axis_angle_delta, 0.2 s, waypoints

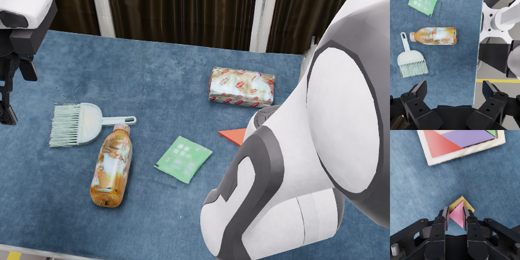R 288 -131 30, 0 0 -100, -44 -90 0, 21. L 321 254 296, -4 -2 -100, -100 -5 4, 85. Camera -90 -79 820, 60 10 -80, 16 -99 0

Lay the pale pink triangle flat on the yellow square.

right position: 0.0 0.0 0.0; rotation: -0.15 -0.18 0.97 0.2; gripper: 3.5
